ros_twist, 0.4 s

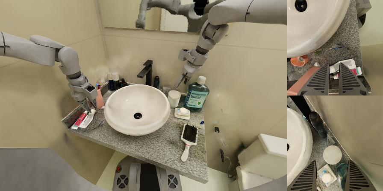R 385 -206 184, 22 16 -96, 60 -80 0, 94. L 254 329 106, 12 0 -99, -86 50 -10, 30. Base. Camera -226 26 594, 78 0 -63, 0 -100 0

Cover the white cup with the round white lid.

finished: true
